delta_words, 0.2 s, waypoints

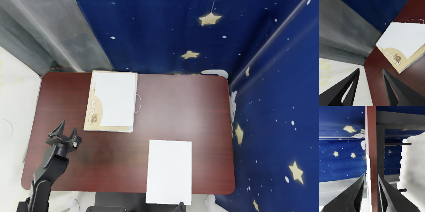R 101 1078 -163, 31 15 94, -3 99 -15, 32. L -369 878 162, 5 38 93, 55 76 -34, 55. Camera 1078, 0 96 27, 100 0 0

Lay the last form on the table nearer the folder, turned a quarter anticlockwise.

R right 3 up 6 away 4 tipaway 1 tipleft 1 close 10 L down 1 tipaway 0 open 1
